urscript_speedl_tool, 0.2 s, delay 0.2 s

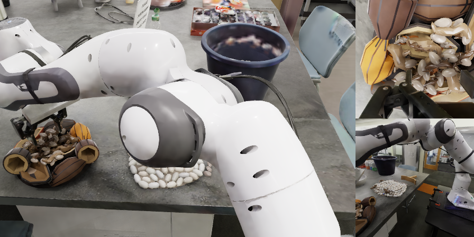R -366 630 654, -3 100 3, -69 0 -73, 72. Camera 717, 1 65 76, 100 -1 0

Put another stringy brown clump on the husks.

speedl(in_tool([0.051, -0.191, -0.062, 0.07, 0.10, 0.63]), a=5)
rq_move(46)
